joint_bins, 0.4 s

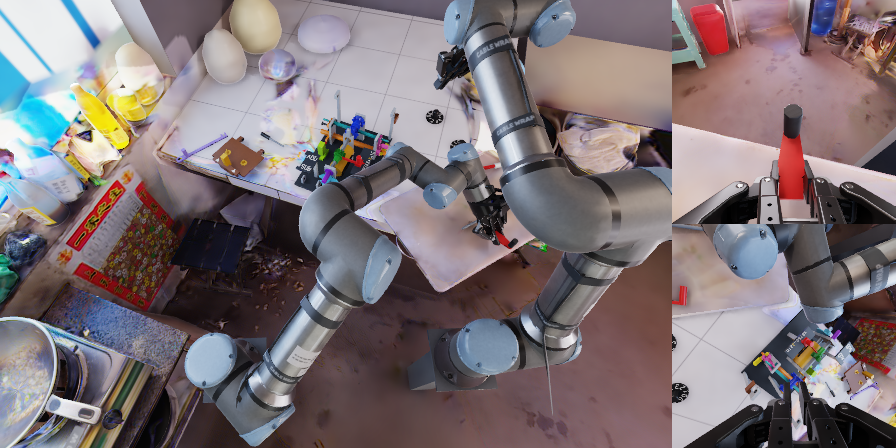R joints -84 -107 -63 -98 114 -194, 620 -270 407, -1 41 -91, -34 86 39, 12. L joints -135 -144 -61 -67 47 95, 330 -476 62, -51 -47 -72, -65 76 -3, 25. Camera -122 18 1068, 47 0 -89, -4 -100 -2

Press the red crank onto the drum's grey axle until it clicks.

128 128 128 128 128 128 37 146 147 92 163 138 172 0
